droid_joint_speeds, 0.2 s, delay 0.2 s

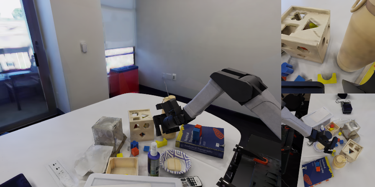R joints -10 144 88 16 15 13, 560 -134 88, 68 -38 -63, -50 -87 -1, 72. Camera 174 512 619, 60 -71 -37, -77 -63 -2

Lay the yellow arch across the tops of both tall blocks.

[0.00, 0.00, 0.01, -0.02, 0.00, 0.02, 0.04]
